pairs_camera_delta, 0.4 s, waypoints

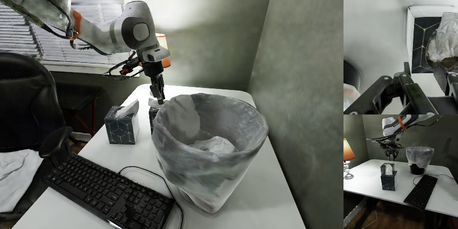R -42 -62 732, 20 84 50, 11 -53 84, 40. Camera 522, -1 -85 -53

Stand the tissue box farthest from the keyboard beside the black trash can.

position x=+8 y=+42 z=+26 grip=-1
